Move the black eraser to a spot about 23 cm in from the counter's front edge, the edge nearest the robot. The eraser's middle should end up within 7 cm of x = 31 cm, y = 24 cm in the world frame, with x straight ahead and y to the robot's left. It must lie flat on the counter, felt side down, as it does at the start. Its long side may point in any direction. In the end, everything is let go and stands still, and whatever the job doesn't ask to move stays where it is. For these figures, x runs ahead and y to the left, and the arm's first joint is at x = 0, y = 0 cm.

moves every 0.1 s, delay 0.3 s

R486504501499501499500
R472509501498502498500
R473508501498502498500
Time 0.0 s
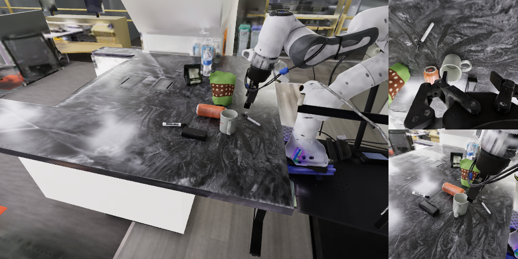C535 R556604449486598513475509404089e684540450

R464510503498503497500
R458511503498503497500
R452512504498503497500
R461509503499503497500
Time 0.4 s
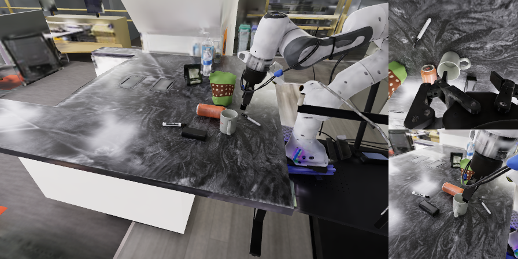C535 R550606449487599511475507403089e679537451

R459510503500503496500
R456510503500503497500
R451511504500503497500
R460509504500503497500
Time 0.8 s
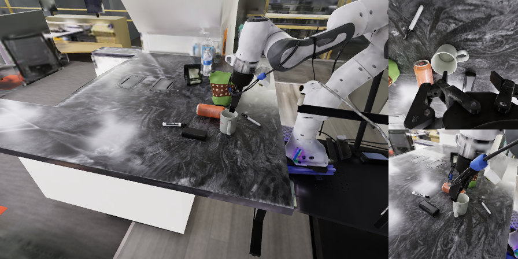C535 R539610450489599508474505404089e666531451

R459512504499503497500
R456513504499503497500
R452515504499503497500
R461513503500502498500
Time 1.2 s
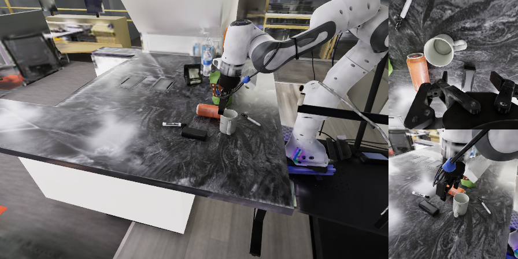C535 R528613450492599507472504404089e652528453

R461517503499502498500
R460520503499503498500
R459522503499503497500
R465519503500503498500
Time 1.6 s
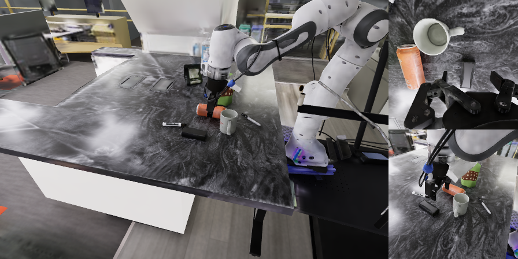C535 R517617451494600505471503404089e639526456

R469519502499503498500
R474517502499503498500
R478515502499502498500
R481513502
